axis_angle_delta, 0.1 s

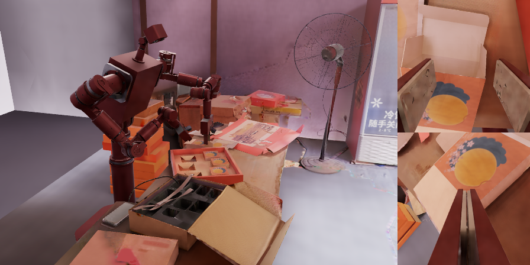R 251 167 85, 29 62 -73, 69 -66 -29, 0. L 350 193 75, 0 2 -100, 8 -100 -2, 44. Camera 977 -1679 846, -32 88 -34, 94 34 0

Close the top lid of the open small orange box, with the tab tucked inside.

right position: 0.4 0.4 -0.2; rotation: 0.10 0.32 -0.94 0.2
left position: 0.4 0.4 0.0; rotation: -0.99 -0.12 -0.02 0.5
